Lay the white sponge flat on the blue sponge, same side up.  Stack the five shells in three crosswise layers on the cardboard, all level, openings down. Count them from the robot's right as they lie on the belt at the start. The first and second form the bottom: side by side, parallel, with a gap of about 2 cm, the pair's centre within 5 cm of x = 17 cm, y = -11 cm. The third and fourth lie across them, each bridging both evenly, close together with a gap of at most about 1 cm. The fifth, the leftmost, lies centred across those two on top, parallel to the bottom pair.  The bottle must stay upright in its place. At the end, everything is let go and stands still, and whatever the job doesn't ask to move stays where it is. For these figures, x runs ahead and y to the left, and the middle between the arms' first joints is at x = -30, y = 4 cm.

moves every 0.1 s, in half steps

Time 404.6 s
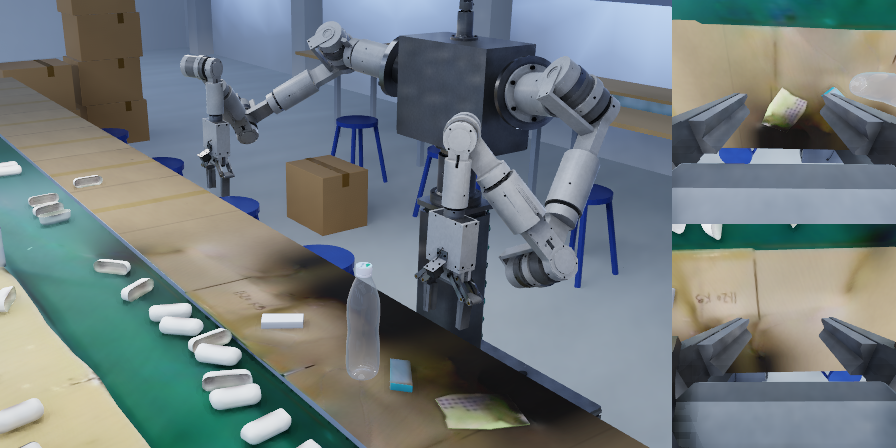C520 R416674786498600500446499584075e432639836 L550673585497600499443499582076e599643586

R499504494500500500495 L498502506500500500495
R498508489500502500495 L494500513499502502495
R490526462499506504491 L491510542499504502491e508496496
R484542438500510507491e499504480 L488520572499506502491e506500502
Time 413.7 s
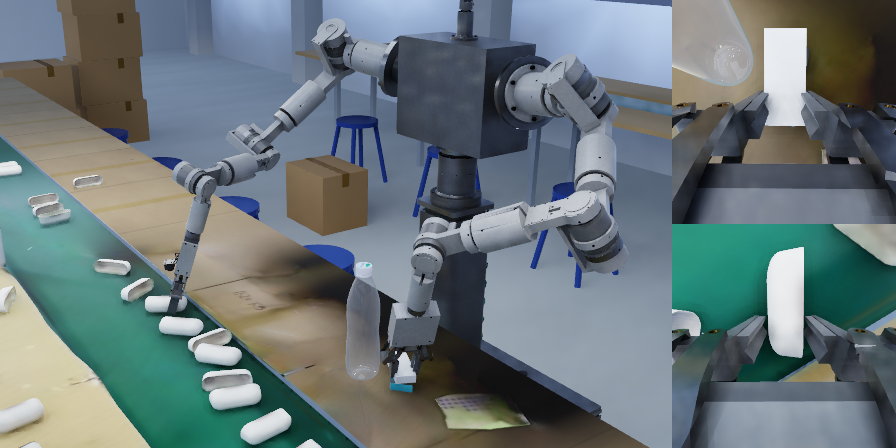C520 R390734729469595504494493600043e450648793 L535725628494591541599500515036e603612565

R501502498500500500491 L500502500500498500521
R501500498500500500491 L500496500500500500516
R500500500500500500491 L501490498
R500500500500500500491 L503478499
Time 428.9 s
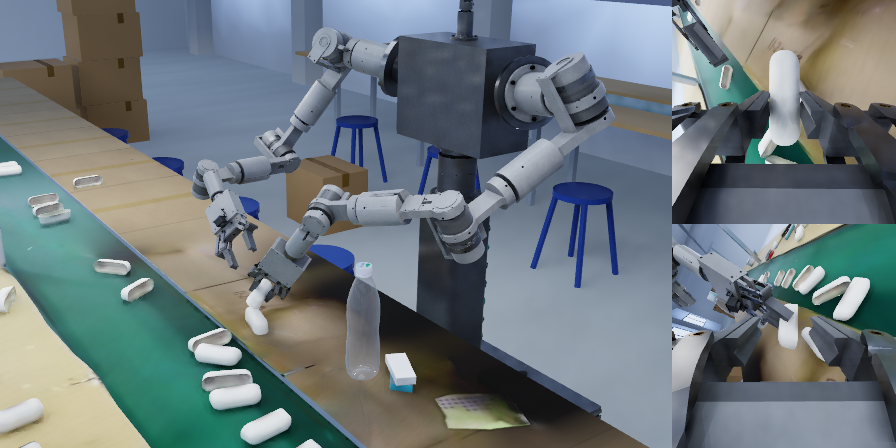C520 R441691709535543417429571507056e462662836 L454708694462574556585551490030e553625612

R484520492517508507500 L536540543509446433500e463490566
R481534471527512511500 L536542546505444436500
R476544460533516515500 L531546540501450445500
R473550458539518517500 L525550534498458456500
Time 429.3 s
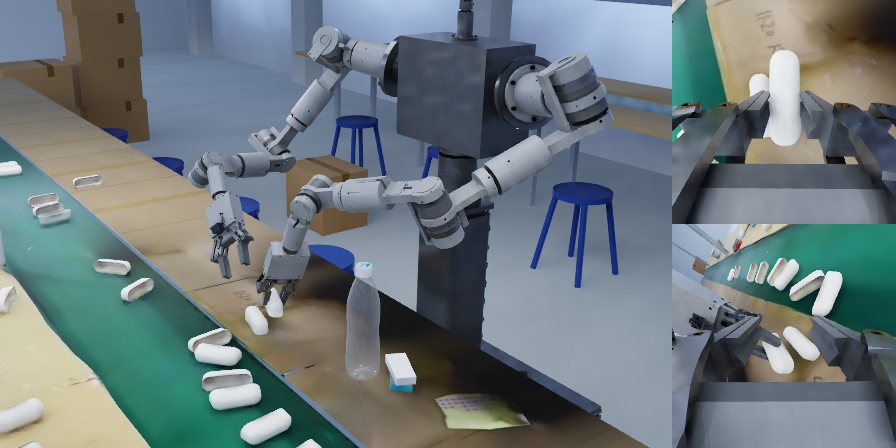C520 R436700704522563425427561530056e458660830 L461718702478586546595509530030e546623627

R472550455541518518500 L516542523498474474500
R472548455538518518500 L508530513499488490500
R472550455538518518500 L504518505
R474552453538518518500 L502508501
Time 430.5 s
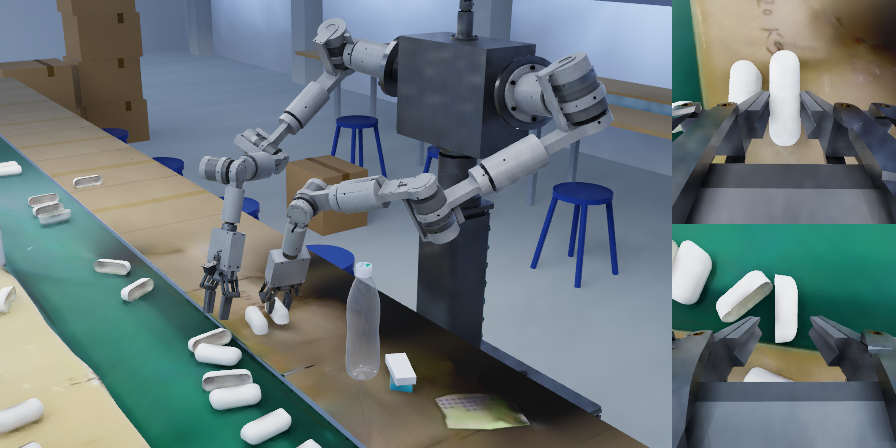C520 R425720686484594469434513574056e457648785 L462723704481588544592501538030e544624635

hold
R503504502
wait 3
R500504500 L500502500
R501510498 L500504500500502500500
R501530496502500501500 L502508501502504501500
R498546492 L502514501
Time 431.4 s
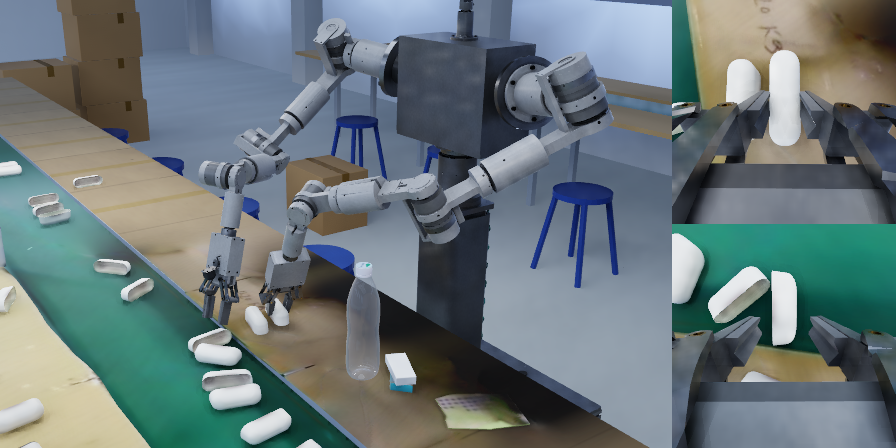C520 R425725685484594470434512574056e457648784 L462725704481588544593502536030e544625636

R499552490503498499495 L503518499
R499552490503500499495 L502516501
R501532491500500500491 L502512501
R501516496500500500491 L502506501
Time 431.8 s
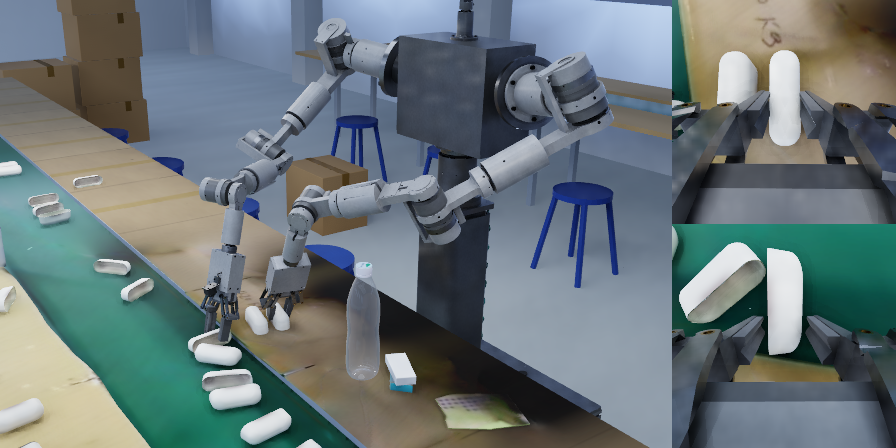C520 R425733684484594471434512574047e460648782 L463728704481588545593501537030e545626637

R498506499500500500491 L500502500502500501514
R500502500500500500491 L500502500502500501512
R500500500500500500491 L500494500500500500509
R501500498500500500491 L500484500e493482486
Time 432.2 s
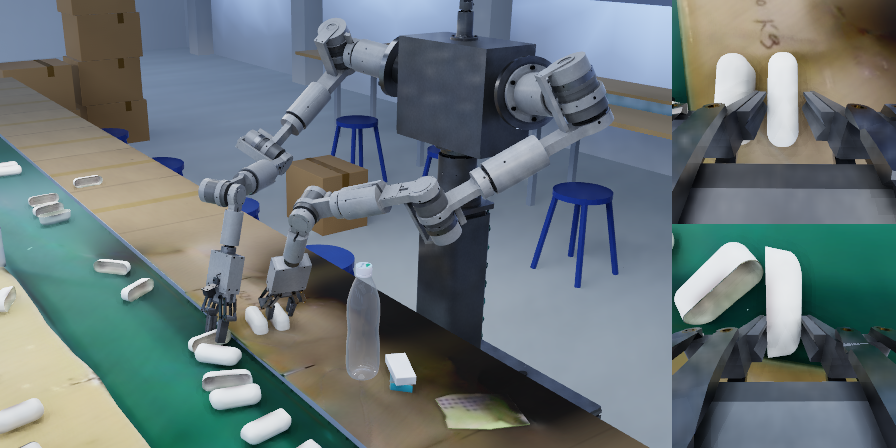C520 R425734684484594471434511574034e460647781 L463727704481587545593501536041e545626636

R501500498500500500491 L498462499e490474469
R500500500500500500491 L498444496
R498500503500500500491 L494446487507488497500
R494498506500500500495 L490456479512474493500
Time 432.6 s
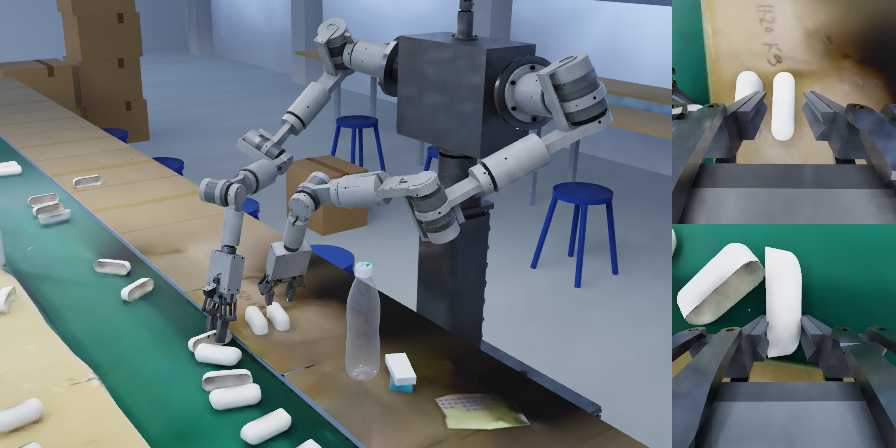C520 R425734683484594471434512574031e460647781 L462717703480586547590498543041e544621627

R494496506500500500495 L484456463522454486515
R494494506500500500495 L479450452531438480515
R496470502500500500506 L477446441537430474511
R499446502e499498502 L476442438541430472500
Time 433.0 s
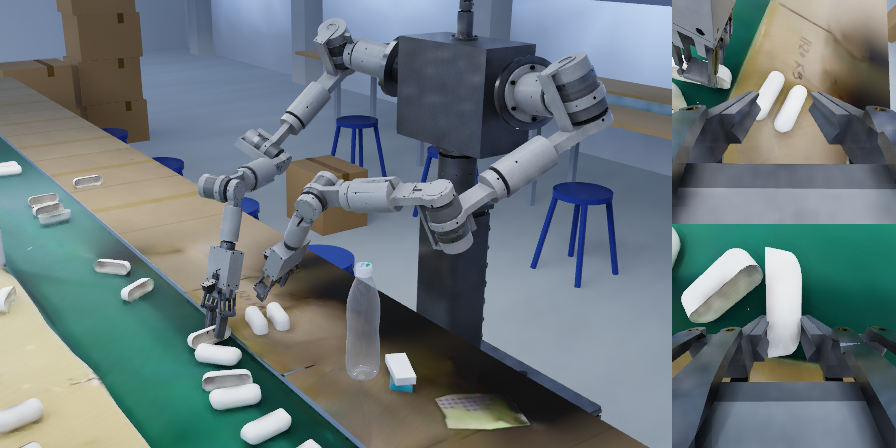C520 R424729685484594471434511574031e458648783 L458706693470578555559470575055e550621612

R503436499499494502500e496498502 L476442438544430470500
R503438499499488502500 L477442441547432466500
R509458501495466504500 L480452448542446470500e538520461
R513476502493446507500 L483460457536456476500e533520472
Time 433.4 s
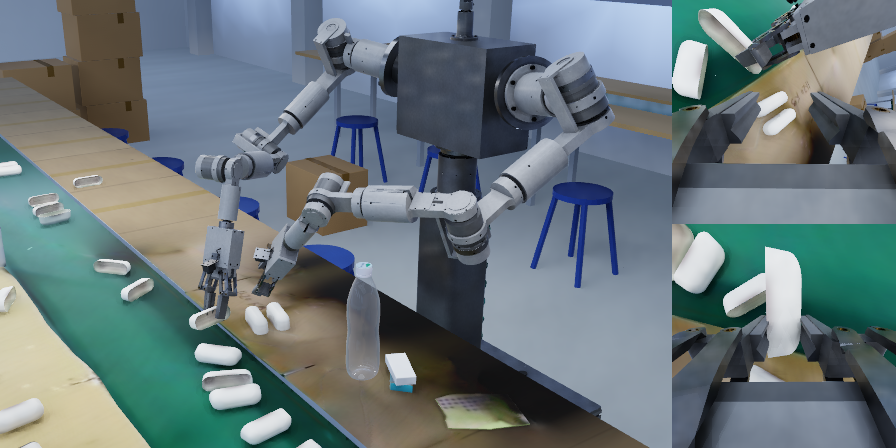C520 R426718684488593466420511559031e455648786 L453694682459567562512437576055e558623601

R517482504489430512500 L492478476522474486500
R521478502486420517500 L497492486509490494500
R521478504483420522500 L499498494502496497500
R521476504479418524500
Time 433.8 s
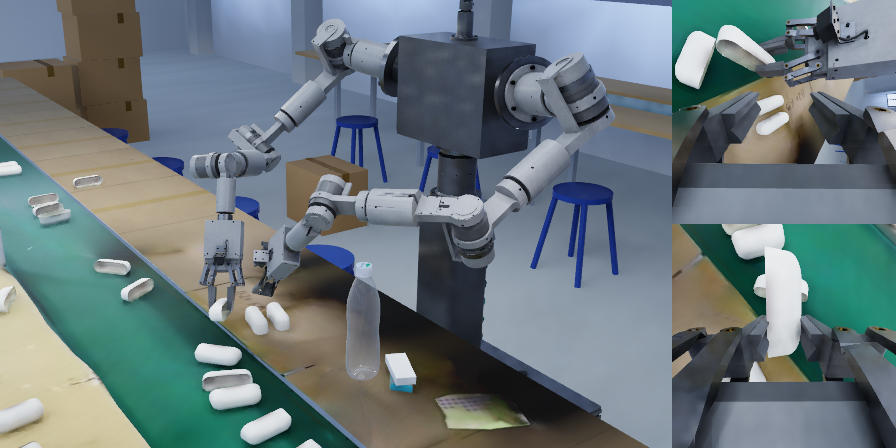C520 R430714684498588453400502509031e450650797 L452692680457565563502431572055e560625599

R522478507477420528500
R521476504474420531500
R521478504472424534500
R521476504469428535500
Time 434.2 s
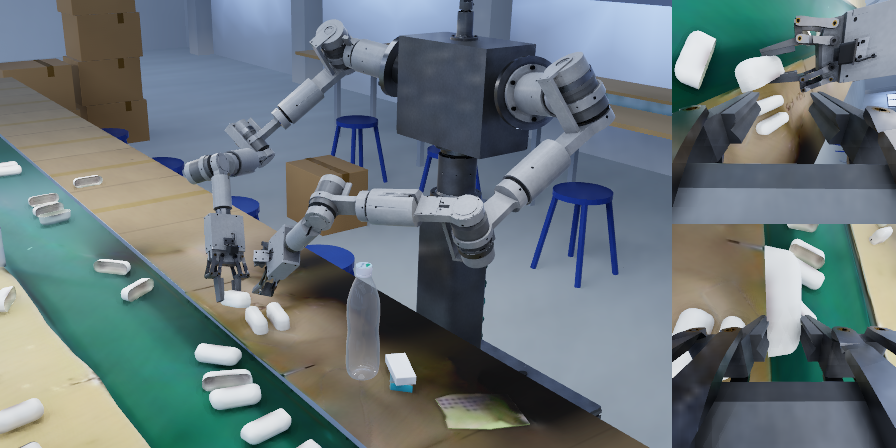C520 R435708685511579439417474451031e445650810 L452692680457565563502431572055e560625599

R523476506465430537500
R521476504463432540500
R521478504462436542500
R521478502460442541500
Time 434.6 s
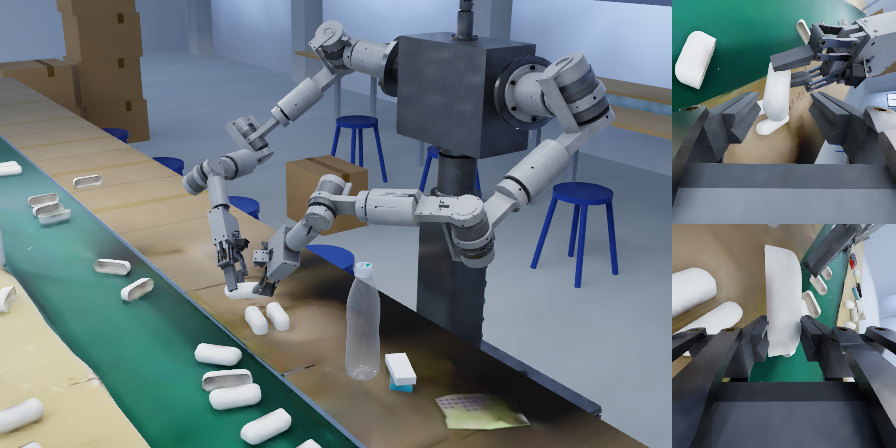C520 R440702685525564427472433431031e443651820 L452692680457565563502431572055e560625599

R516482501469456532500
R512488503477470523500
R506492502487484513500
R502498501
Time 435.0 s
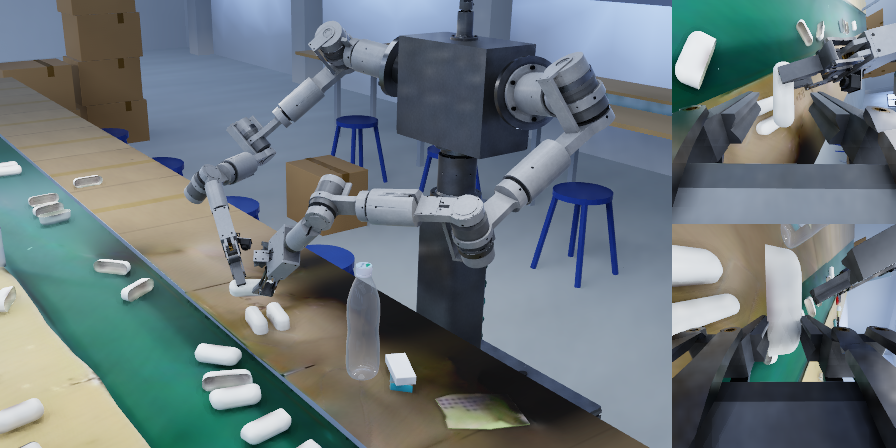C520 R443701686530558424496421439031e444653823 L452692680457565563502431572055e560625599

hold
hold
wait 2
L499502504500498500500
L498508506503498499500
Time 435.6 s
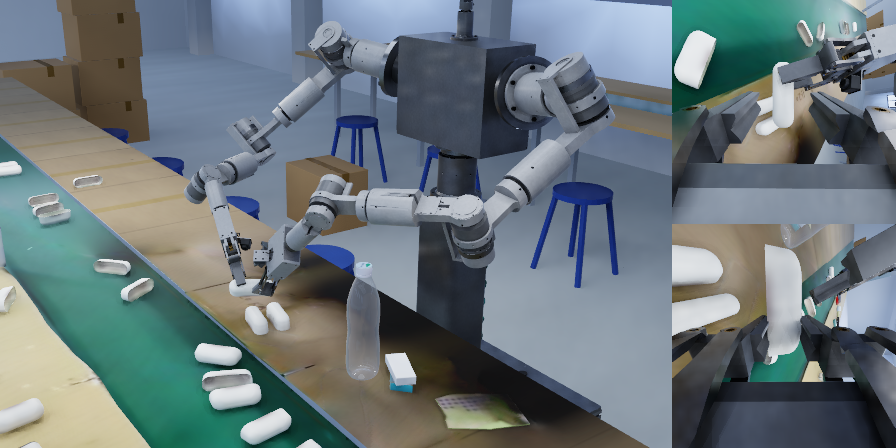C520 R443701686530558424496421439031e444653823 L452692680457565563501431572055e560625600

L494520516503496499500
L491532528501494498500
L487534534500498500495
L482532531500500500495
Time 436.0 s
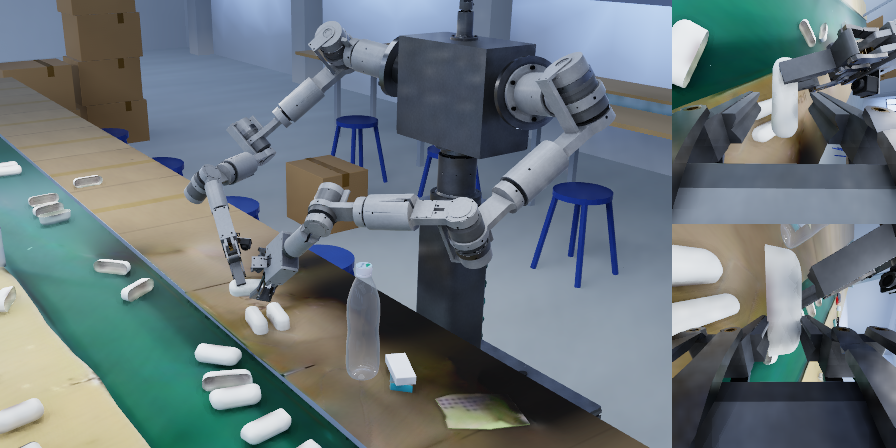C520 R443701686530558424496421439030e444653823 L449698685455564562499430572053e559627604

L487520523501500498491
L494510513503500499491
L498504506502500501491
L499500502500500500491
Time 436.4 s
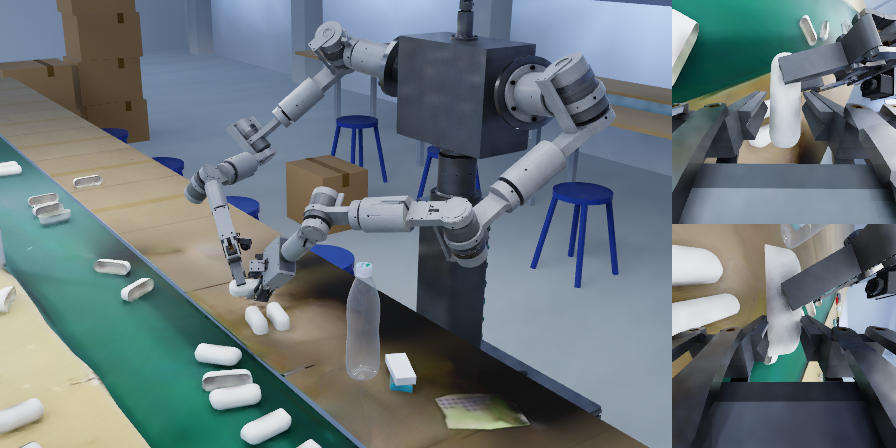C520 R443701686530558424496421439030e444653823 L448700687455564563499430571040e557629608

L500500500500500500491
L500500500500500500491
L500500500500500500491
L500498500500500500491
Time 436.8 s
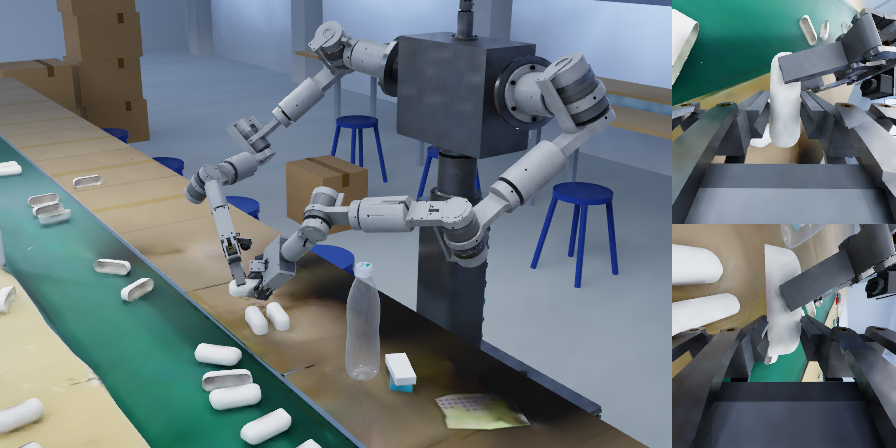C520 R443701686530558424496421439030e444653823 L448700687456564563499430571031e557629608

R500500500500500500526 L500500500500500500491
R500500500500500500526 L500500500500500500495
R497496505500500500520 L500500500500500500495
R496492509 L500500500500500500495
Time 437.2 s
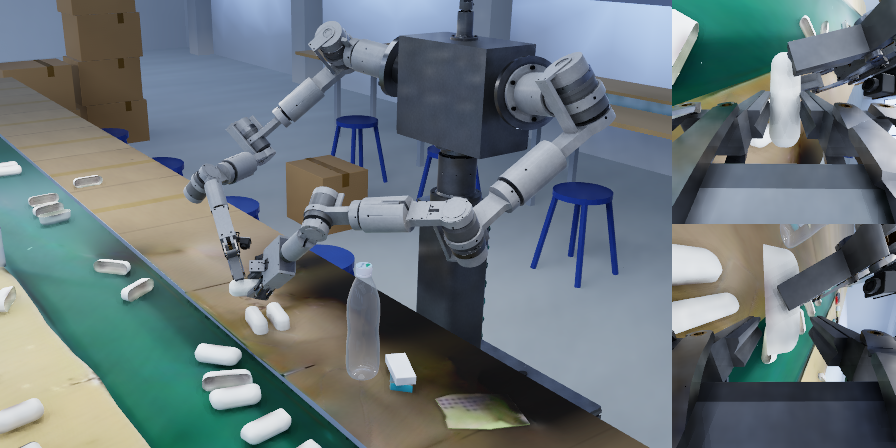C520 R442700687530557424496421439055e444652824 L448700687455564563499429571030e557629608

R488476533 L500500500500500500506
R479462553
R473456566 L501502503496498499500
R473452569 L502504508491496499500
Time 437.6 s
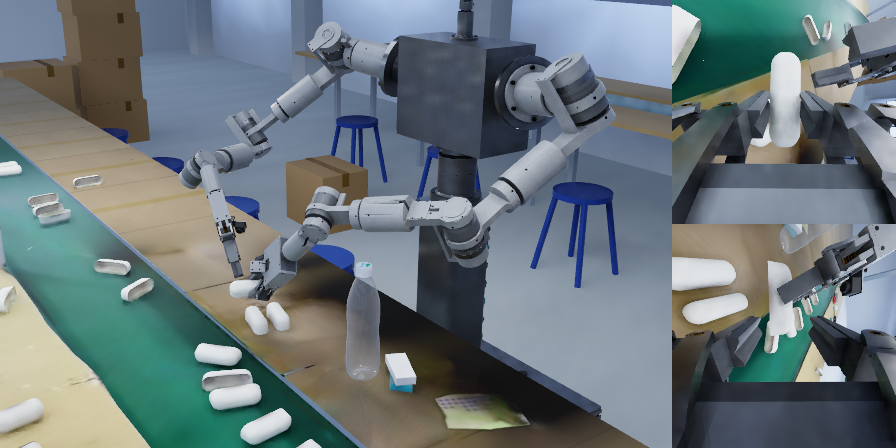C520 R438692697530557424496421439055e441650833 L449701688455566561497431572030e557628608

R478468550503506495500 L507508519479492498500
R483484529508512491500 L508510527471486497500
R487502508517530478500 L507512533462484499500
R488512497525546466500 L508514539458484498500e463498569
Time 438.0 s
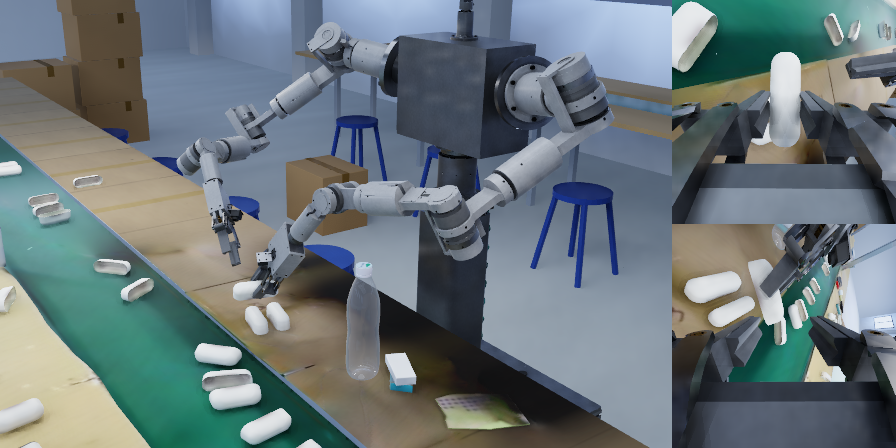C520 R435690703525561425473430434055e439648838 L451704693452579539484449584030e551623613

R487516491528558461500 L510512546458484498500e461504597
R488518489529564457500 L510512546459480497500
R488520489527568456500 L510514546459482497500
R486520488525572456500 L512518544459482497500
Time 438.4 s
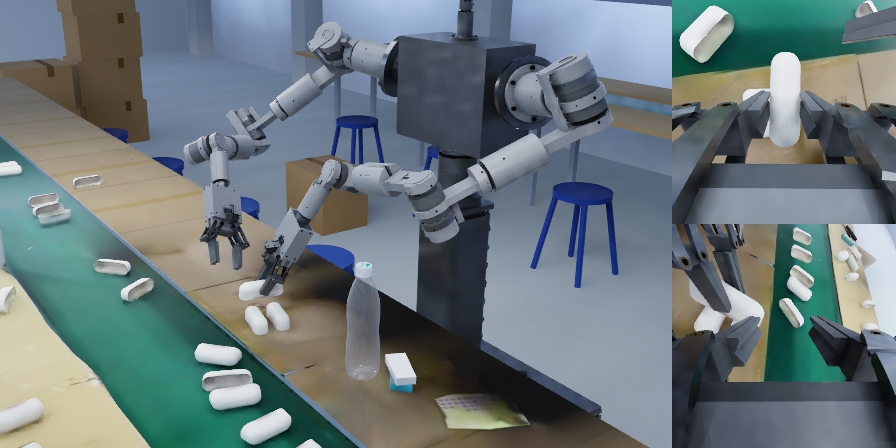C520 R432693701512570429428458446055e440649834 L453707701451587511471473592030e543622634

R487518487520572460500 L510526536471486497500
R487518487517574461500 L509532530479490498500
R487520487514576461500 L503528514488494499500
R489520488511578462500 L502520508
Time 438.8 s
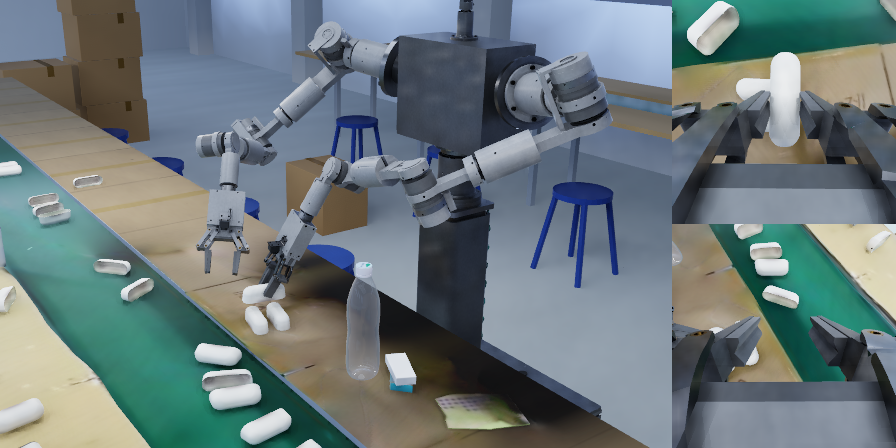C520 R428697699496577437401491494055e445653824 L454713707452588492464489592030e542621656

R489518488505580465500 L502512504e495488511
R489518488503582466500 L501506498e491482506
R491520489500582468500 L497498498
R489518488497582472500
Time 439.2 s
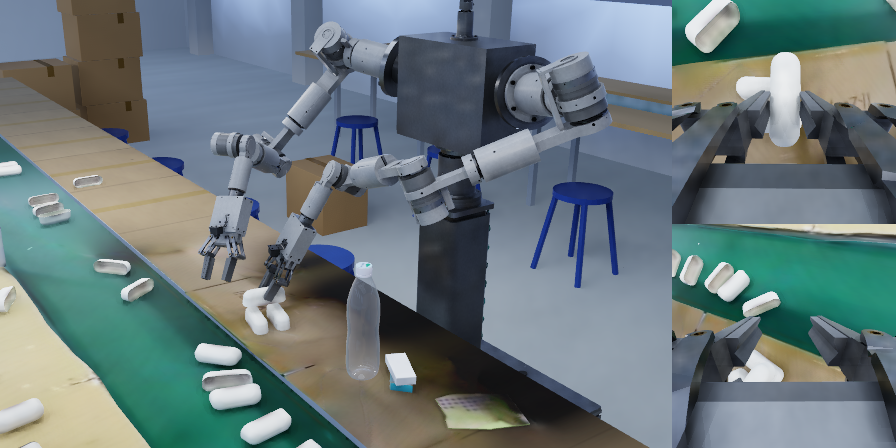C520 R425701696478582447423519561055e459659810 L454715707453588491463489592030e541620656

R489518488493582474500
R491520489491584474500
R491518489488582478500 Le494486506
R492516487486578481500 Le493484507
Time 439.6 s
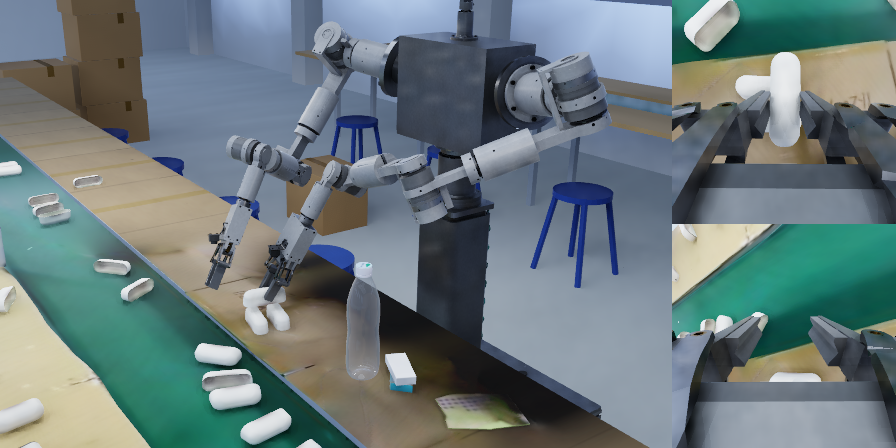C520 R422705694464583459479536591055e473661797 L454715707453588491463489592030e540619656

R495512489489556488500
R499510494492536494500
R501504496495520497500
hold
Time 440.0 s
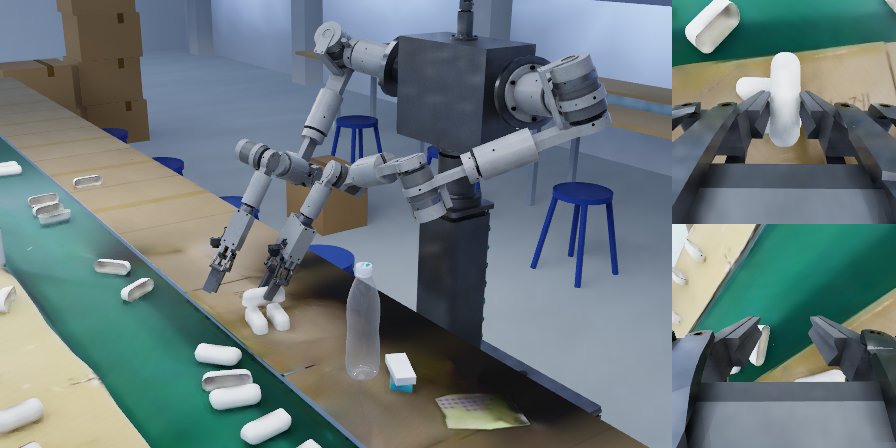C520 R421707693458583464502541591055e480661791 L454715707452588491463489592030e540618656

Le494488508
Le496490507
hold
hold
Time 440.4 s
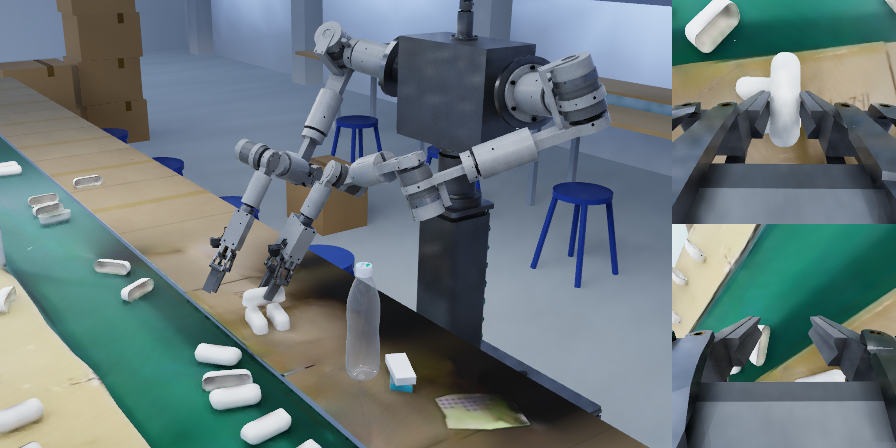C520 R421707693458583464502541591055e480661791 L454715707452588491463489592030e540617656

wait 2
R500500500500500500495 L500502500498498499500
R500500500500500500495
R499500502500500500491 L500506500498498499500
R500500500500500500494 L501514498497496501500
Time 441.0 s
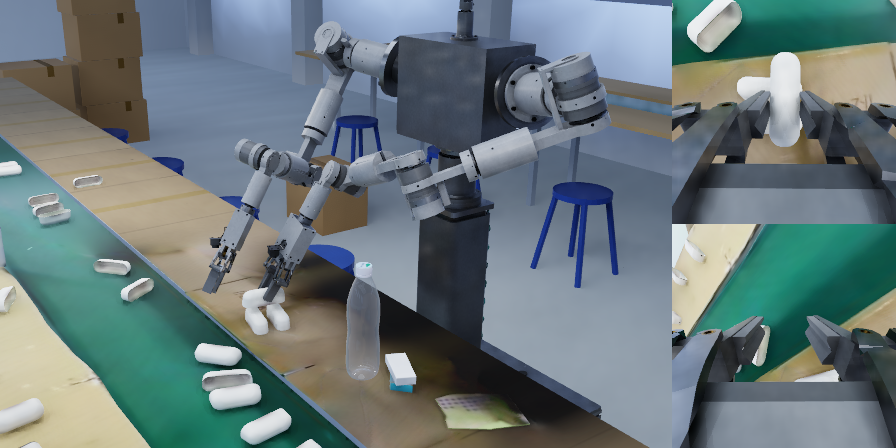C520 R421707693458583464503541591047e480661791 L454715706453588490462490592030e540617658

L503516499
L502516501
Re488500507 L500510500e498492511
Re486500507 L500506500e494488508
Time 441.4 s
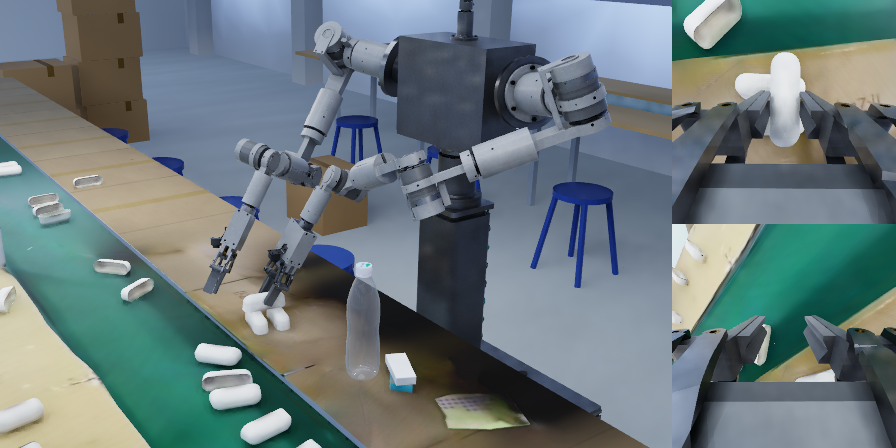C520 R422706692458583463503542591045e480661791 L454718706453587489461491592030e540617660

L500502500499500497516
L500500500498500499516
L501492498500498500512
L500484500
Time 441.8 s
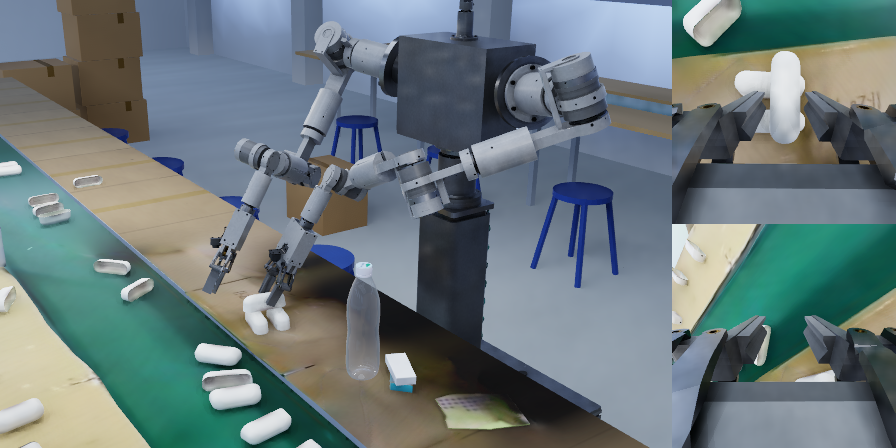C520 R421706692458583463503541591045e479661791 L455718706453588489461491592045e540616660

L499462502
L499444497
L510450492498516496500
L520464485496530492500
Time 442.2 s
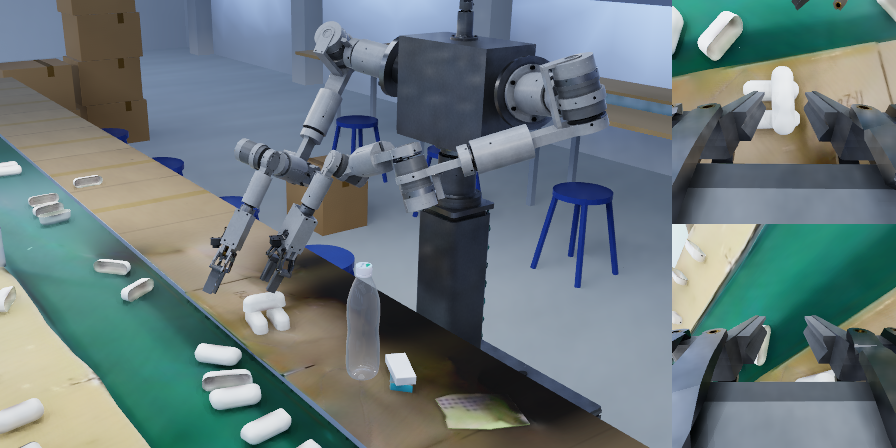C520 R421706692458583463503541591045e479661791 L456708706454589492469492595045e537610651

R503502495 L537468470493552488500
R505506489 L554468462493574486500
R522516464 L559466451496582488500
R537524438e507486464 L564466451498586492500
